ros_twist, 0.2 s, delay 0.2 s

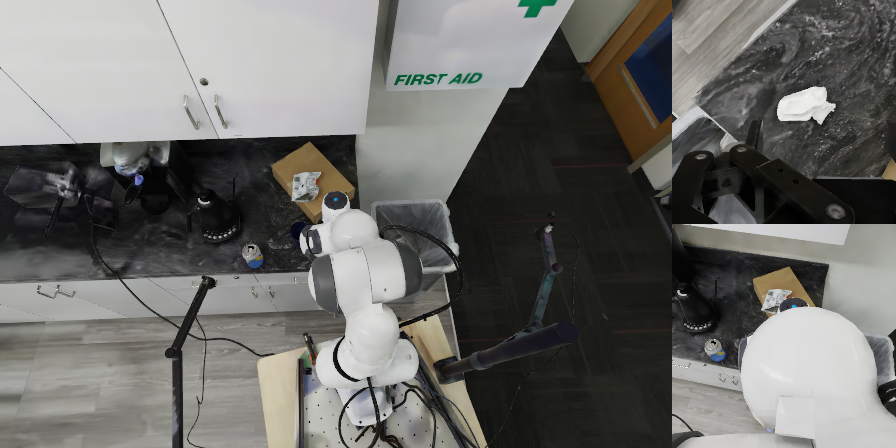R 468 -39 119, 7 -2 -100, 80 60 4, 88. Camera -60 96 1356, 43 -11 -90, -25 -97 0

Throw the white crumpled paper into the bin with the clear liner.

twist: {linear: {x: 0.007, y: -0.012, z: -0.006}, angular: {x: 0.00, y: -0.02, z: -0.06}}
gripper: {position: 0.088}
